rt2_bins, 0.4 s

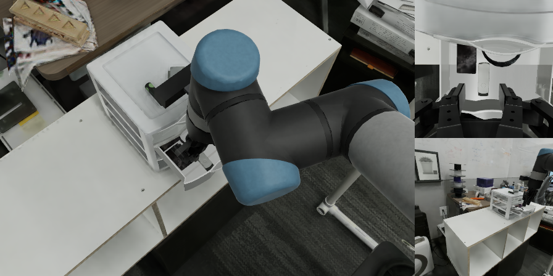R 551 -59 140, 13 1 -99, 2 -100 0, 40. Camera 316 141 785, 34 -30 -89, -65 -76 1

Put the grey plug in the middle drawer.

0 129 123 146 128 128 161 135
